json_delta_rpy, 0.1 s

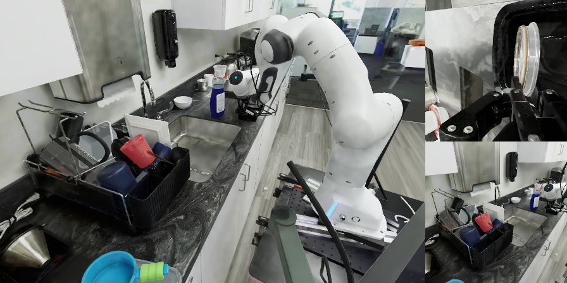R 539 -570 221, 7 -78 -63, -8 62 -78, 16. Camera 94 670 741, 42 -74 -53, -87 -49 0

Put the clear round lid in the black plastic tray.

{"arm": {"position": {"x": -0.6, "y": -0.4, "z": -3.1}, "rotation": {"roll": 0.0, "pitch": 0.0, "yaw": -0.1}, "grip": 0.00}}
